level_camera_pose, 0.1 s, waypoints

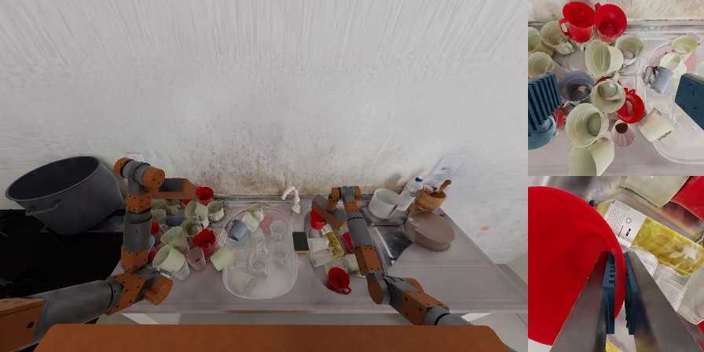R 300 756 553, 13 96 26, 63 12 -77, 5. L -315 492 472, 0 87 50, 100 0 -1, 88. Base. Camera 925, -1 63 77, 100 1 0
R575689388513596526563512423005 L421623368500587550600500499088 B500500500

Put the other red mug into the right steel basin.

R575692388513596525563511423000
